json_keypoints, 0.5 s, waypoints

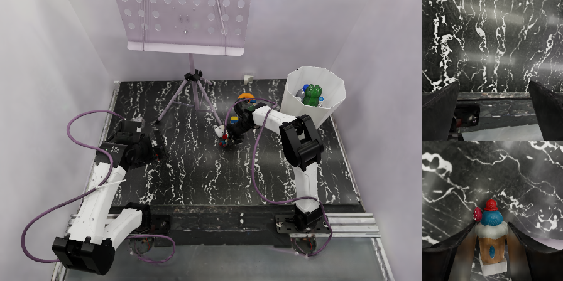R 356 -21 42, -17 68 -72, 85 47 24, 38. L 201 246 189, 53 -14 -84, 19 -94 28, 92. Camera -182 25 950, 51 2 -86, 0 -100 -2
{"right": {"points": [376.0, -102.7, 127.5, 331.2, -35.0, 34.5, 380.7, -7.7, 48.8]}, "left": {"points": [137.7, 263.0, 289.8, 211.4, 193.1, 204.8, 189.9, 298.6, 173.4]}}

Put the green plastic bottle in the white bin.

{"right": {"points": [389.2, -99.4, 113.0, 338.9, -30.4, 24.7, 382.0, -3.5, 36.6]}, "left": {"points": [137.0, 263.5, 289.6, 210.5, 193.0, 204.8, 189.4, 298.8, 173.1]}}
